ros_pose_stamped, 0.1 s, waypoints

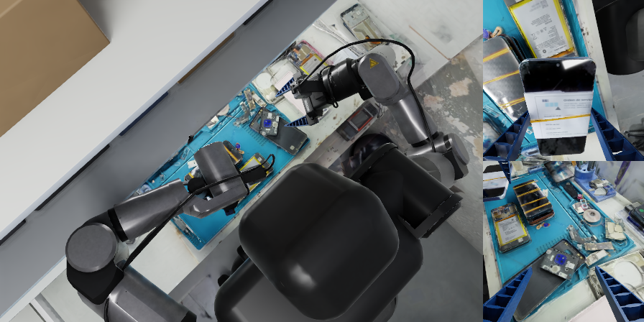R 279 -279 90, 35 66 -67, 88 -47 0, 87. L 234 14 88, 0 4 -100, -94 35 2, 77. Camera 152 15 1051, 11 -10 -99, -69 -72 0
right_pose: {position: {x: 0.2793, y: -0.2787, z: 0.0896}, orientation: {x: -0.784, y: -0.470, z: -0.347, w: 0.210}}
right_gripper: {position: 0.0870}
left_pose: {position: {x: 0.2336, y: 0.0135, z: 0.0877}, orientation: {x: -0.569, y: 0.822, z: 0.018, w: 0.012}}
left_gripper: {position: 0.0774}

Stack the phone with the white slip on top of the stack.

right_pose: {position: {x: 0.2791, y: -0.2793, z: 0.0896}, orientation: {x: -0.781, y: -0.472, z: -0.349, w: 0.211}}
right_gripper: {position: 0.0863}
left_pose: {position: {x: 0.3048, y: -0.0315, z: 0.0720}, orientation: {x: -0.699, y: 0.712, z: -0.037, w: 0.060}}
left_gripper: {position: 0.0632}
